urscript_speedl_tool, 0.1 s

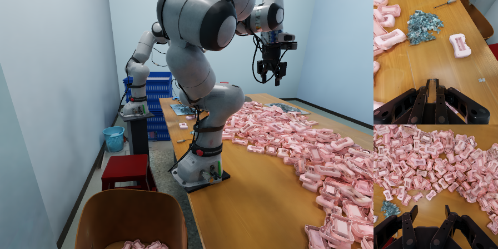R 383 168 956, 16 98 8, 48 0 -88, 70. L 75 495 1432, -4 88 -47, -100 -2 6, 17. Camera 527, 0 36 93, 100 0 0

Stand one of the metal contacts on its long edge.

speedl(in_tool([0.000, 0.000, 0.000, 0.00, 0.00, 0.00]), a=5) # right
rq_move(55) # right
speedl(in_tool([0.001, -0.003, -0.004, 0.01, -0.05, -0.01]), a=5) # left
rq_move(255) # left
